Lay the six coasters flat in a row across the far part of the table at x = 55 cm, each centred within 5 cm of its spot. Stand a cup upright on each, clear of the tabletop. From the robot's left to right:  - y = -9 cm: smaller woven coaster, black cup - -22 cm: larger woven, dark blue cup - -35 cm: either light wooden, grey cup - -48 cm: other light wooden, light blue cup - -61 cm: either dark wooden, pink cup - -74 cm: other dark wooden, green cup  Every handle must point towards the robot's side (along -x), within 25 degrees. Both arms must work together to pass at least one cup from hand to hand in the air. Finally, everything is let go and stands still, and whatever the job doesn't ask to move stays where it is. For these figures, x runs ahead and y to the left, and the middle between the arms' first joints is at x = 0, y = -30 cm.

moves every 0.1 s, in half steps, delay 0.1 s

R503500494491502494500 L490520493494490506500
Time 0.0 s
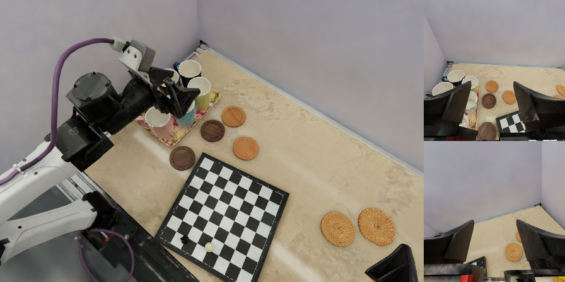C565 R581606243569478569572535439089 L480608340570503572571485431089

R506500489484502490500 L481540485490482510500
R507498482473504485500 L470562479485470516500
R505492477467504479500 L462572474482462519500
R501482476463504475500 L453570479480454520500
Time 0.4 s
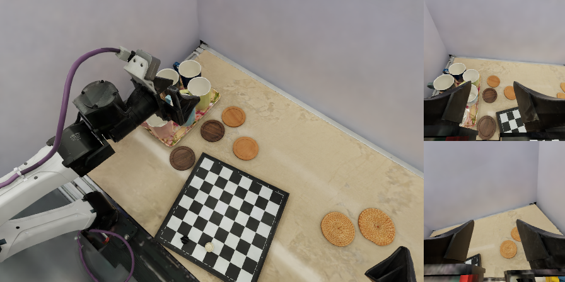C565 R583609241570484569571526434089 L479616337564512576577486438089

R501478476463502472500 L447574482478448520500
R501482479464502476500 L443576487475444520500
R501486484467502479500 L442578488473444519500
R497488492479500485500 L442578488472442517500
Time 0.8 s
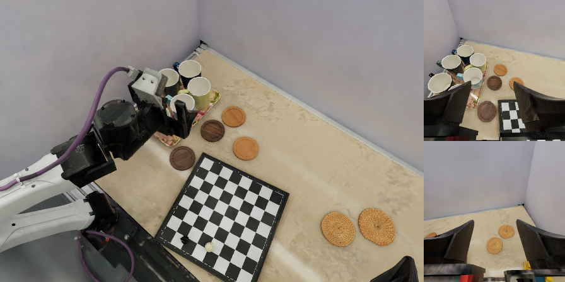C565 R584608238571488569570508429088 L474626333546526585589488455089

R496486496487498487500 L446580486472442517500
R496484499494498492500 L449576486472442514500
R494480500499498493500 L453566488475442512500
R494476500501498493500 L456556496476442507500
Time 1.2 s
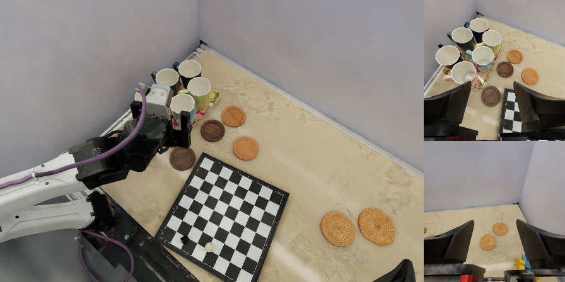C565 R585609237571491569570502428089 L469641330522545587597494478089

R494474500503496494500 L463558500476444505500
R494476500503496494500 L468564507477446503500
R494480500 L472570514477448503500
R497490500 L478548517486456500500
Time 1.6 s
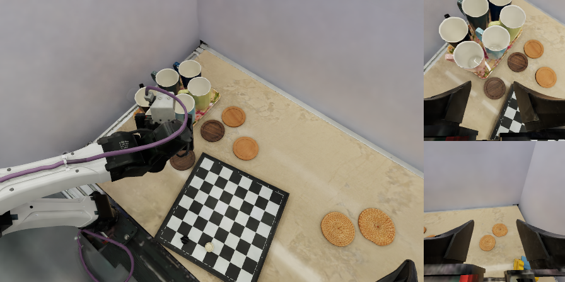C565 R584606237570489570571500429089 L467655329501558581600498501089

L482546524489460497500
L489548526490462496500
L495552531489464497500
L500564528486466497500
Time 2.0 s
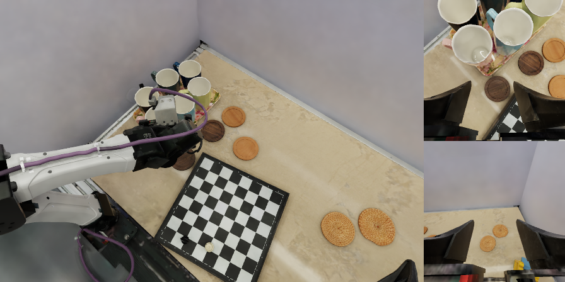C565 R584606237570489571571500430089 L464666333485565575598501519089

L505566524486472495500
L509562520489474492500
L513538518496482490500
L516532513501488490500
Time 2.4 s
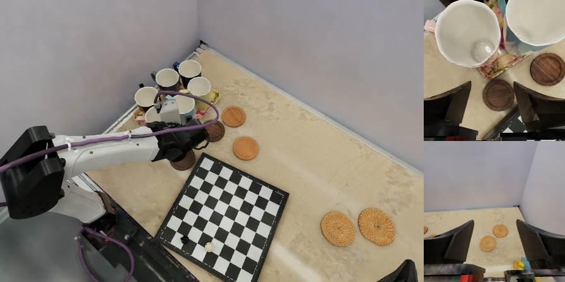C565 R584606237569489571572500430089 L463679334475571566595505530089

L517524508504492490500
L513528504504494493500
L506528500
L499530496
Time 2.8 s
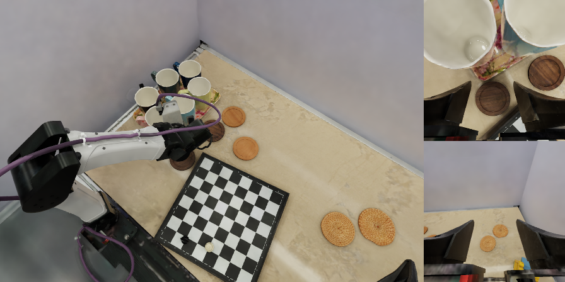C565 R584606237569489571572500430088 L465682336476571566594501533089

L500524497
L499524496
L499524496
L499524493
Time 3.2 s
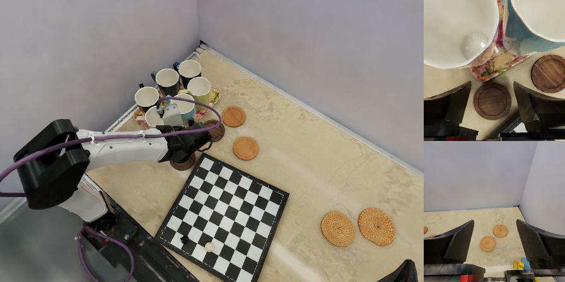C565 R584606237569489571572500430088 L465685335476571566594500534089

L501522493
L501518493
L500512494
L497508494
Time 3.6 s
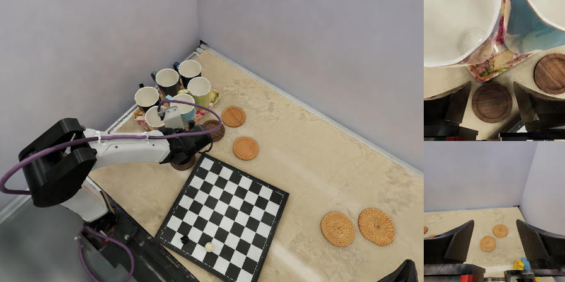C565 R584606237569489571572500430088 L465687335476571566594500534089

L497506494
L497506494
L497504494
L497504494
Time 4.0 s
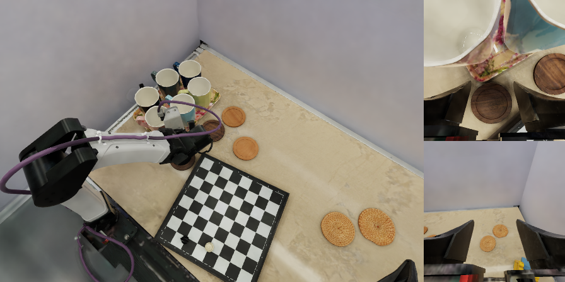C565 R584606237569489571572500430088 L465688335477571566594499534089

L496504496
L494504497
L493502499
L493500499
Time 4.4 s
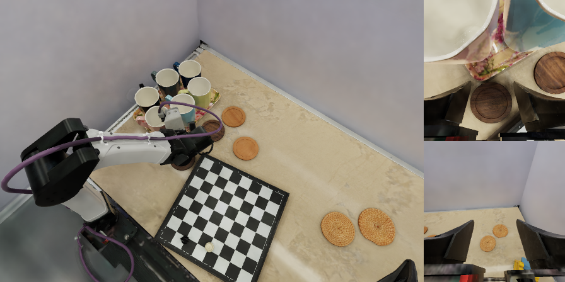C565 R584606237569489571572500430088 L465688335476571566594500534089

L494498500
L494498500
L496498499
L497498500
L497498500
L497498503
L497498503
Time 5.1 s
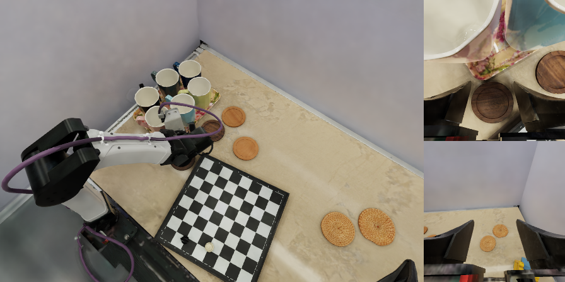C565 R584606237569489571571500430088 L465689334476571566594501534089

L499498501
L499498501
hold
hold
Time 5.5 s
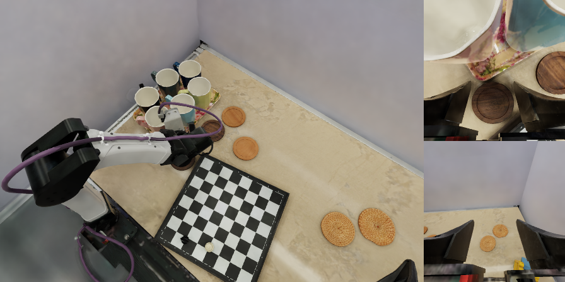C565 R584606237569489571571500430088 L465688334475571566594501534089

hold
L501474501
L501448501
L510418496501516499500
L527386498504530493500
L538374495504546490500
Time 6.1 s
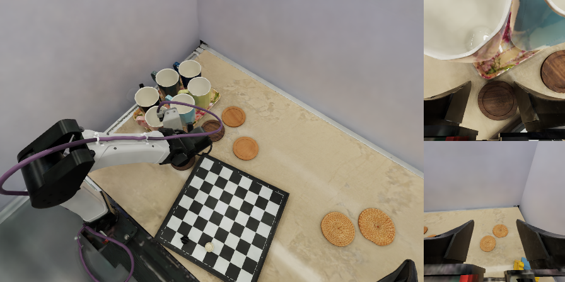C565 R584606237569489571571500430088 L463683333476571566595504531089

L544382492501554493500
L544402487497560497500
L545414483496564499500
L548420480494566497500
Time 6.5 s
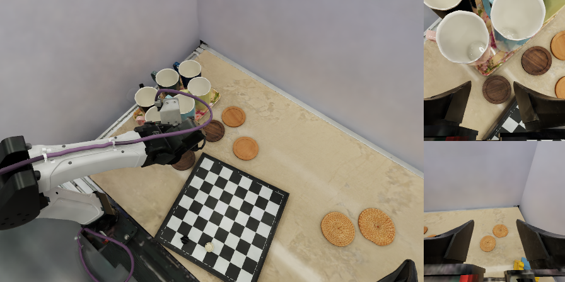C565 R584606237569489571571500430088 L466668332491569572600503509089

L551418480497568494500
L554418480497568492500
L555420481497570492500
L556422482498570490500
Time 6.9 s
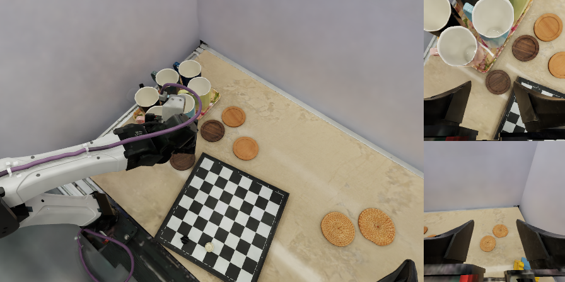C565 R584606237569489571571500430088 L469660329509571570598505482089

L556426482498570490500
L554432482500570489500
L552432484500568489500
L549436487501568487500
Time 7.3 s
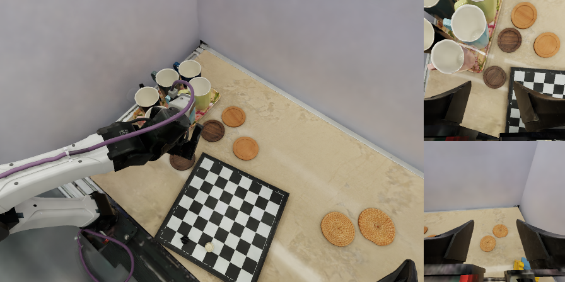C565 R584606237569489571571500430088 L472655325527573563589506455089

L552436487501570484500
L551444485501570484500
L551446485503572483500
L552450484504572482500
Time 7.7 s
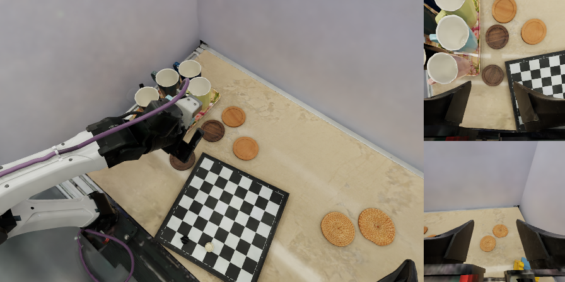C565 R584606237569489571571500430088 L475653323541576551574505433089

L552452484504572482500
L552456484505572480500
L551462485505574480500
L549472487505574480500
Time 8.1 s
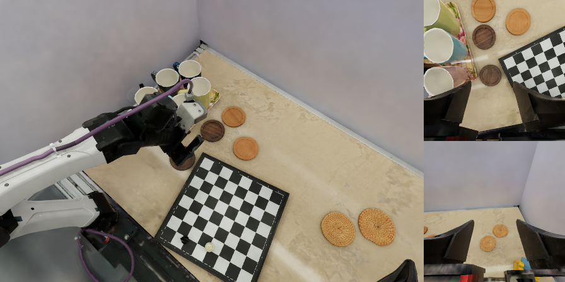C565 R584606237569489571571500430088 L477653321553576537553503415089

L548482485504574482500
L548494485503574480500
L546500484503574480500
L541508484503574480500
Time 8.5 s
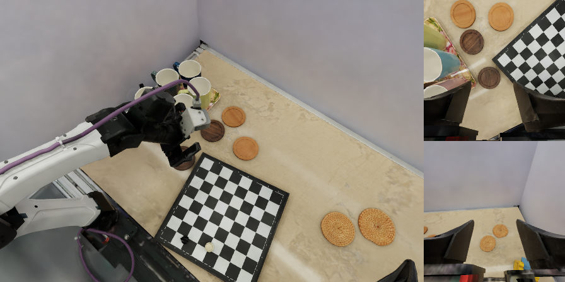C565 R584606237569489571571500430088 L479657320561577519528502404089

L539516483501574479500
L535526481501574479500
L532534478500574480500
L528544477500574480500
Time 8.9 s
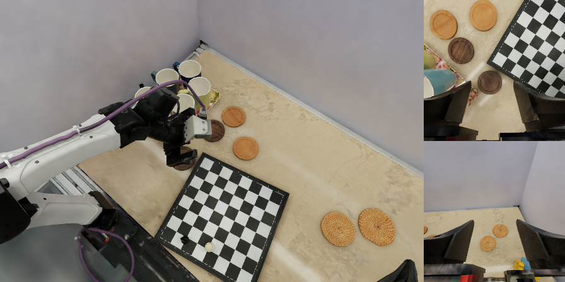C565 R584606237569489571571500430088 L481664319564577501500501400089

L524552476497574480500
L520560477496568479500
L515560479496562479500
L517544480497550477500
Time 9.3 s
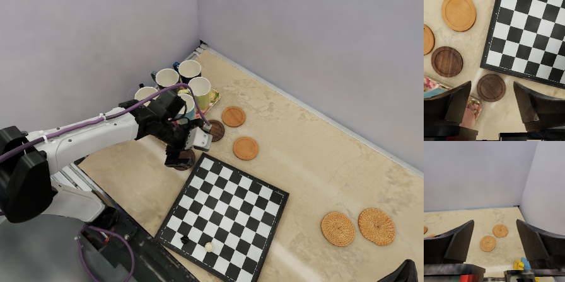C565 R584606237569489571571500430088 L480676318560578481472499404089

L517532483495536476500
L517522488495522476500
L515518493495514476500
L520510497495510476500
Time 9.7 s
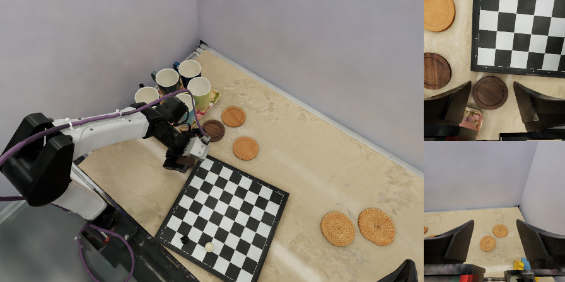C565 R584606237569489571571500430088 L478684316557578474461498408089

L524504501495508476500
L527500501495508476500
L525502500495506476500
L523502497494506477500
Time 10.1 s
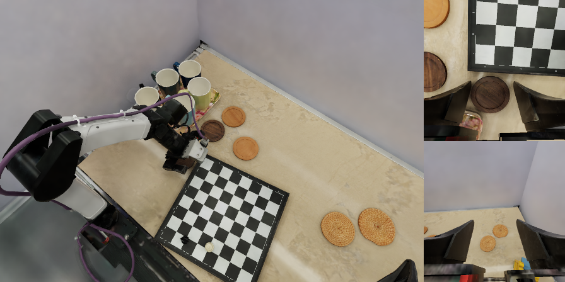C565 R584606237569489571571500430088 L478687317557578474459499409089

L523502497494506477500
L524500498494506477500
L523498497494504477500
L524492495494504477500
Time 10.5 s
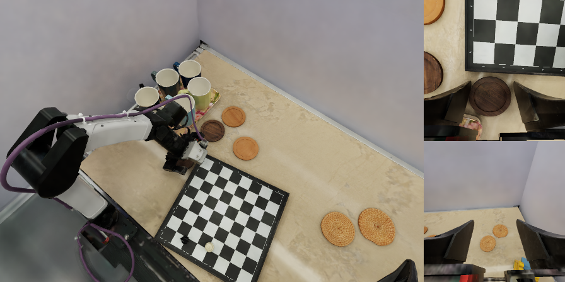C565 R584606237569489571571500430088 L478690317557577474459499409089

L523490494493504479500
L521490493493504482500
L520490491493504482500
L521490493493504482500
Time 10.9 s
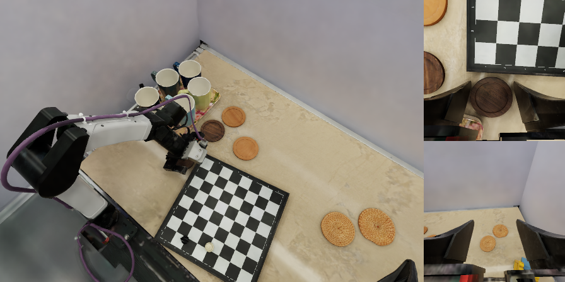C565 R584606237569489571571500430088 L478690317559577474459500409089

L520490491493504482500
L518490493494504486500
L513490493494504489500
L510492496497504492500
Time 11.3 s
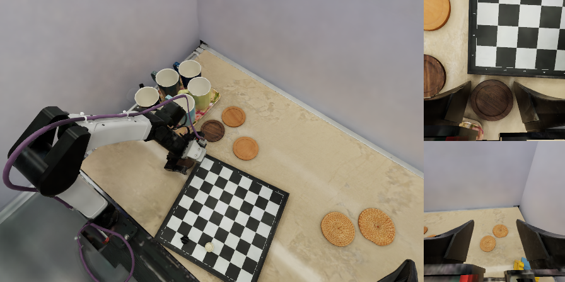C565 R584606237569489571571500430088 L480689317562573472458500409089

L506492497
L504494499
L500496500
L499496501
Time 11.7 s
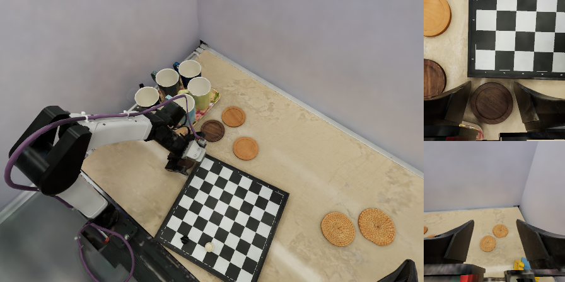C565 R584606237569489571571500430088 L481689316564571470457500410089

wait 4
L500506503
L501514504
L492516509
L480518512
L472520514
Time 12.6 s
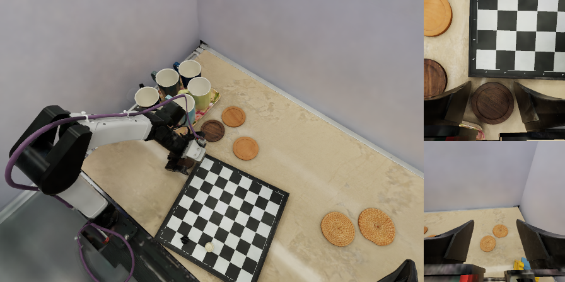C565 R584606237569489571571500430088 L480689317565571471457501410089

L466520512
L460520506
L456522505497502509500
L453522505497502509500
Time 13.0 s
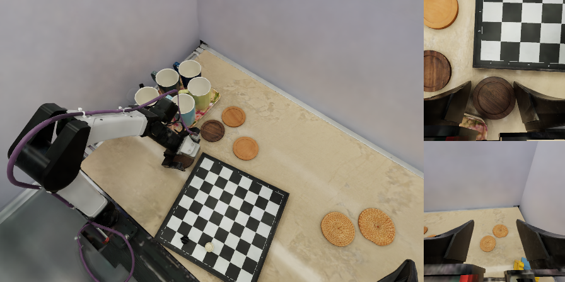C565 R584606237569489571571500430088 L477689321567568472459503409089

L452522506497504511500
L462518502497504511500
L470514499499504513500
L477514497500504514500
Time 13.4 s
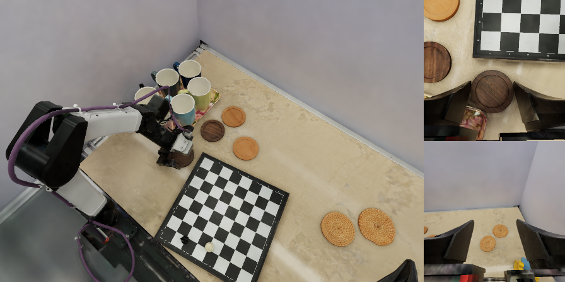C565 R584606237569489571571500430088 L473689322568567471459503409089

L482514499500502514500
L482514499500502514475
L482514499500502514475
L483514500500500514476
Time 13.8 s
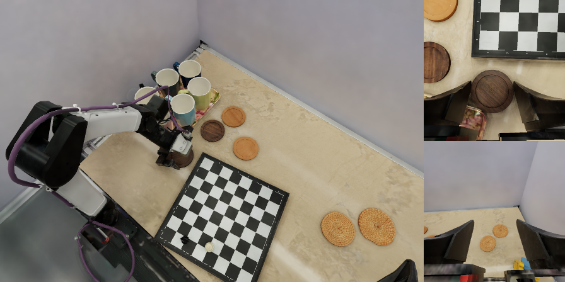C565 R584606237569489571571500430088 L473689321568567471458503409088

L483514500500500514477
L483514500499500513477
L503486491499500513490
L525456483499500510490
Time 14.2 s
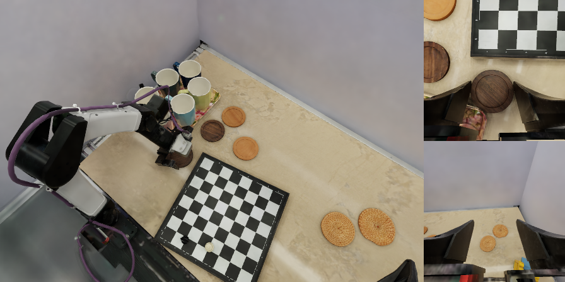C565 R584606237569489571571500430088 L472689321567568470457503410088

L534424480500498508490
L538396478
L565376471503490494490
L587374457500486492490
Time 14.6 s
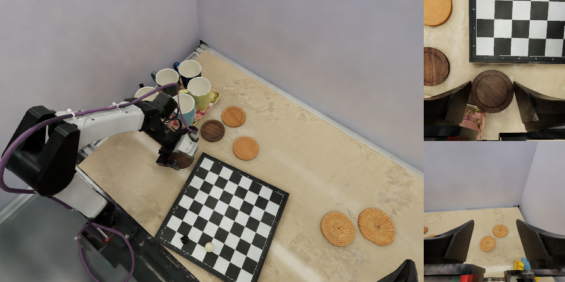C565 R584606237569489571571500430088 L475680319561574471456501410088

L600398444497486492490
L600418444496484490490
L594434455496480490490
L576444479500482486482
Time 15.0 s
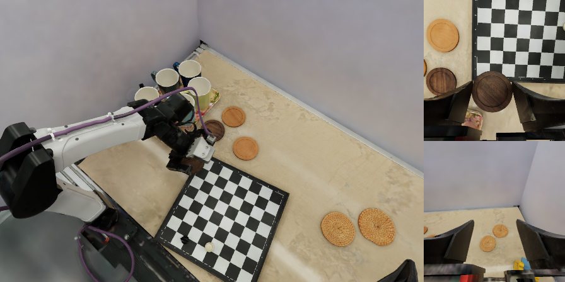C565 R584606237569489571571500430088 L487671308559575471459496409065

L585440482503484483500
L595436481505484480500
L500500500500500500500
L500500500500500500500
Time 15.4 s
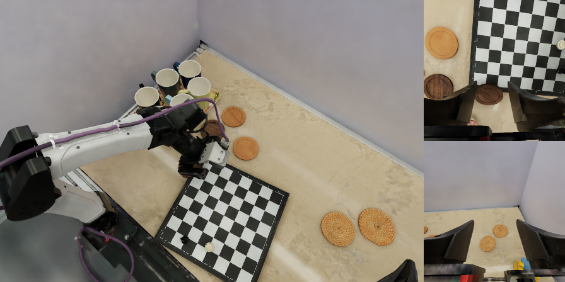C565 R584606237569489571571500430088 L494669303558577473462496407064

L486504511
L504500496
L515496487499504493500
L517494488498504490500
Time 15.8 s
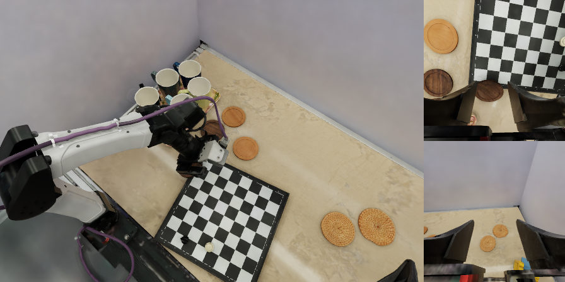C565 R584606237569489571571500430088 L490670307556579475466494406064

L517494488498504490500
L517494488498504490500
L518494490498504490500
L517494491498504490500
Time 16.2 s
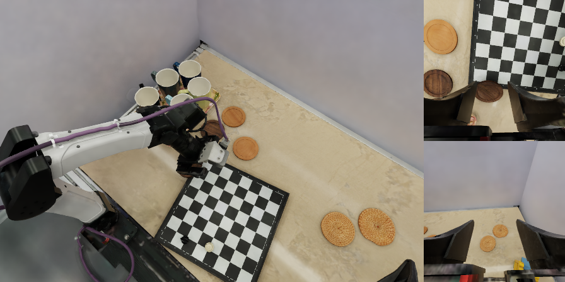C565 R584606237569489571571500430088 L490670306556579475465495407064

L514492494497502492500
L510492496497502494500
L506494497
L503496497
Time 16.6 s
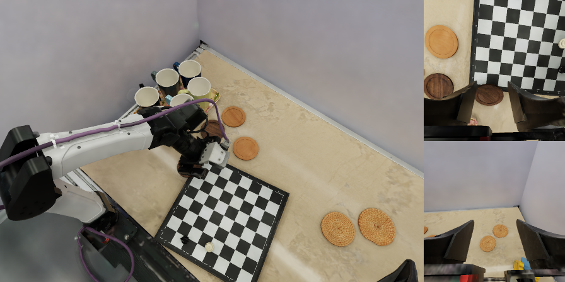C565 R584606237569489571571500430088 L492670305558577473464495407064

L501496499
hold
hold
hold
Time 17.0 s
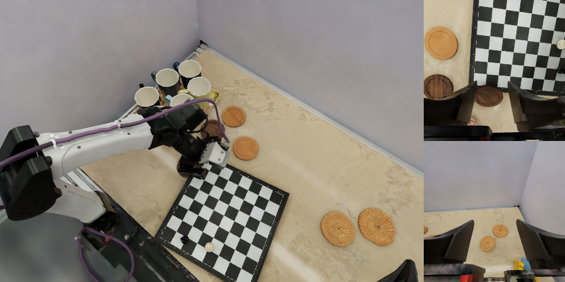C565 R584606237569489571572500430088 L492670305558577473464495407064

R480508514497492503500 L497468503501496499500
R461516529493482507500 L496438504500494497500
R459518530493480507500 L494430506500494497500
R448528539489474509500 L486410517501484493500
R444536543486470511500 L471406524500472492500
R437540547483468512500 L462414524499468493500
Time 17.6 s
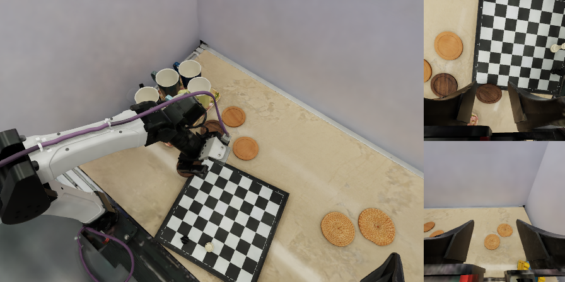C565 R578607242562492578578500437088 L491660305561575475467496406064

R428544553482464513500 L458414534498460490500
R424548555480462512500 L459416536500458489500
R433544549483464512500 L462432533497462492500
R430546549482464510500 L461434534500460492500
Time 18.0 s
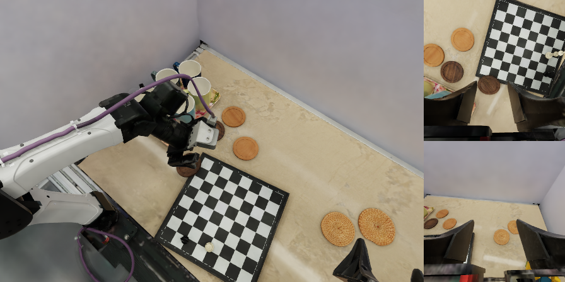C565 R568613250548500588588499452088 L486649310569571487485497401064

R426544550482462510500 L458436537500458492500
R427538546483464509500 L461440537503460491500
R424540549482462507500 L457440542506458491500
R424542549482462507500 L454444544506456491500
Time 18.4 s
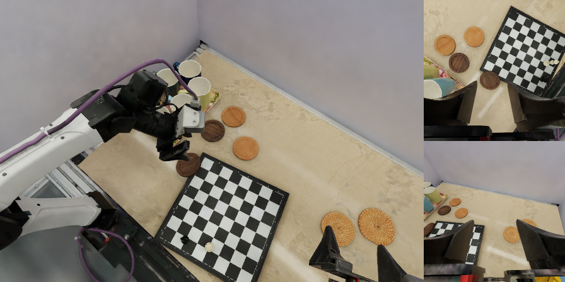C565 R559618257534508594594499466088 L481642313574567498501495400064

R427538546483464506500 L455452546506458494500
R423538548482464504500 L451454550508456494500
R420534548482462504500 L450458552508454494500
R424528543483464503500 L450462552508456494500
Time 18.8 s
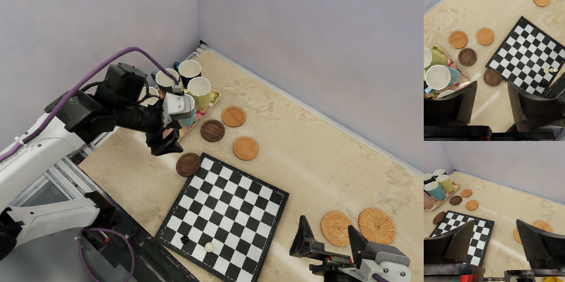C565 R549623265518517597598500482088 L475636317577563511518495402064

R423532545482462502500 L447466554511454494500
R418536543482462499500 L446472559513454493500
R423532539483462497500 L450480557511456494500
R420536542482460496500 L446486559513454496500
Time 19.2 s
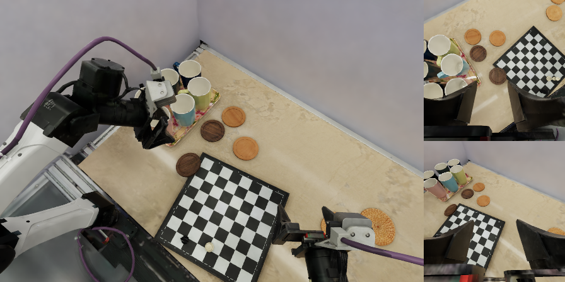C565 R539627272502524597600500498088 L468631323576559527536496407064

R421534541482460496500 L444490560513452496500
R424532538483462497500 L446492559513456496500
R420538536482460496500 L441488560513452496500
R420542536482458493500 L440484564516452496500
